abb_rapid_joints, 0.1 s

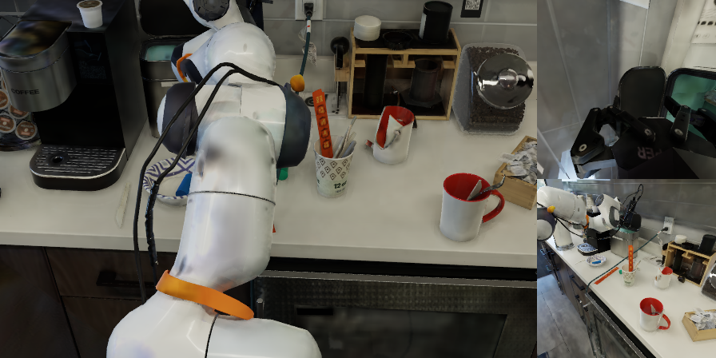R joints -2 49 15 -62 -37 175 -66, 943 163 286, 89 16 -43, -43 -8 -90, 88. Camera -465 -130 901, 78 10 -62, 11 -99 -2
MoveAbsJ [-1.6,48.8,14.5,-62.5,-36.5,175.3,-65.8], vmax, fine, tool0;
g_MoveTo 88.0;

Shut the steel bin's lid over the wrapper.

MoveAbsJ [-2.8,38.5,12.4,-77.6,-37.9,177.7,-61.6], vmax, fine, tool0;
